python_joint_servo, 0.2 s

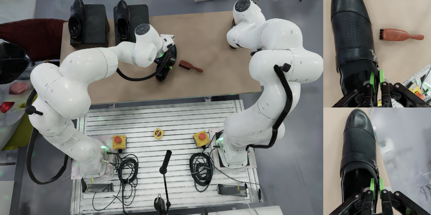R joints -7 10 0 -122 -38 145 35, 619 -538 82, 24 -39 -89, -26 -91 33, 6. L joints -35 10 -11 -120 -21 143 -11, 412 -68 86, -2 -35 -94, -31 -89 34, 7. Camera -182 0 1147, 32 -1 -95, -6 -100 -1
right.servo_j([-0.122, 0.175, 0.003, -2.133, -0.669, 2.538, 0.613])
right.gripper.move(0.006)
left.servo_j([-0.611, 0.175, -0.185, -2.103, -0.358, 2.498, -0.188])
left.gripper.move(0.007)

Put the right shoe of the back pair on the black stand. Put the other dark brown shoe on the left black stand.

right.servo_j([-0.084, 0.109, 0.032, -2.130, -0.653, 2.466, 0.629])
right.gripper.move(0.000)
left.servo_j([-0.596, 0.101, -0.171, -2.081, -0.334, 2.414, -0.211])
left.gripper.move(0.000)
